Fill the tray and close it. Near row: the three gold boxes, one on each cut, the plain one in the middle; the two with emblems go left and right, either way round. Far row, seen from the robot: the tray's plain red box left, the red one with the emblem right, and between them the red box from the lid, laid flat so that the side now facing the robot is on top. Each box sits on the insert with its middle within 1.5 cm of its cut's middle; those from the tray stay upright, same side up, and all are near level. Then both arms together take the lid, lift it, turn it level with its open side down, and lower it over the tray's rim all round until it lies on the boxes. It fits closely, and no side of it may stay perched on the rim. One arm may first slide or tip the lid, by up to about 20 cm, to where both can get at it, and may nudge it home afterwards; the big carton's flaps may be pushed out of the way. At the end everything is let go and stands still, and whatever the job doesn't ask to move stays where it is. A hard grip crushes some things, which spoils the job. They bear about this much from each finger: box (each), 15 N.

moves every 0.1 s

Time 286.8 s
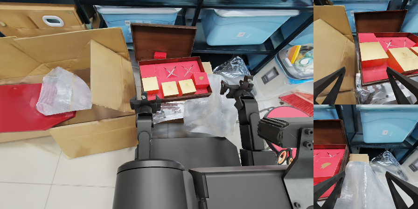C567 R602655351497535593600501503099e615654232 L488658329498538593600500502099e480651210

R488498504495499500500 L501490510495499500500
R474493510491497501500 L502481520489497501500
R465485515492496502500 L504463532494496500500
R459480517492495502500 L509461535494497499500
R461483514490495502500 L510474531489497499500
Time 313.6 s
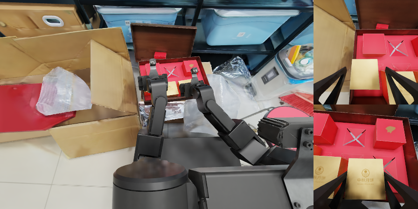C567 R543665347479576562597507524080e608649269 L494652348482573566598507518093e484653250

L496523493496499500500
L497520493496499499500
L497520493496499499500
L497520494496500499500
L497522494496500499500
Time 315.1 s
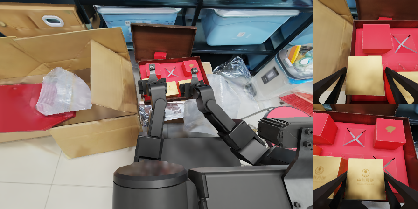C567 R543665347479576562597507524080e608649269 L493659347482575564598508519093e484653247

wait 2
L499502500
L499504500
L499503499500500500495
L499502499500500500495
L499500500501500500495
L499499501501500500495
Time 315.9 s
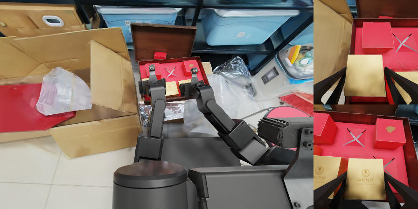C567 R543665347479576562597507524079e608649269 L493661347482575564598507519087e484654246

L499500500500500500495
L499499500500500500495
L500499500500500500495
L500499500500500500495
L500499500500500500496
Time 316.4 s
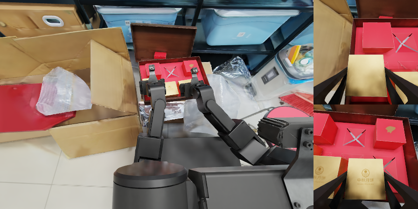C567 R543665347479576562597507524079e608649269 L493661347482575564598507519080e484654246

hold
hold
L500499500500500500508
hold
hold
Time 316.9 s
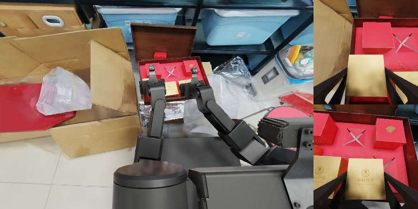C567 R543665347479576562597507524079e608649269 L493661347482575564598507519080e484654246

hold
R501494500500500500495 L501492501
R501487500500500500508 L502484501
R510482504500501500500 L502478503
R518477512502502501500 L502471506504501501500
R527483517503503500500 L499460508505501501500
